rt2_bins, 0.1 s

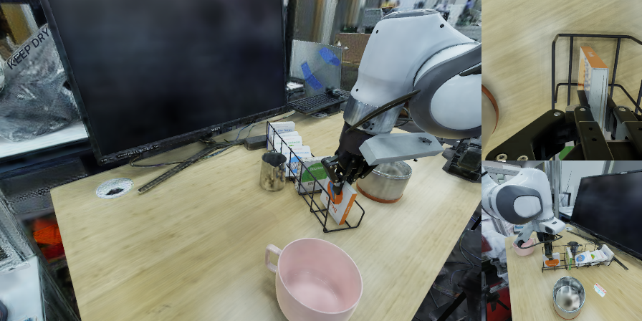R 500 22 86, 7 -4 -100, 54 84 0, 17. Camera 369 504 428, 58 -62 -53, -73 -69 2

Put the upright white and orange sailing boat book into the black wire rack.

0 128 128 128 128 128 128 255
